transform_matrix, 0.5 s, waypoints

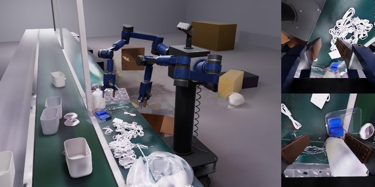R 536 -135 145, 14 18 -97, 97 16 17, 75. L 361 132 156, 14 -9 -99, 83 55 7, 36. Camera 938 1677 851, -32 -88 -34, -94 34 0
right matrix: -0.183 0.974 0.136 0.536 0.971 0.156 0.183 -0.135 0.157 0.165 -0.974 0.145; gripper: 0.075
left matrix: -0.535 0.834 0.137 0.361 0.831 0.548 -0.091 0.132 -0.151 0.065 -0.986 0.156; gripper: 0.036

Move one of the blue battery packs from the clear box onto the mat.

right matrix: -0.223 0.970 0.099 0.604 0.964 0.205 0.169 -0.097 0.143 0.133 -0.981 0.115
left matrix: -0.620 0.776 0.113 0.368 0.766 0.630 -0.123 0.069 -0.166 0.010 -0.986 0.121
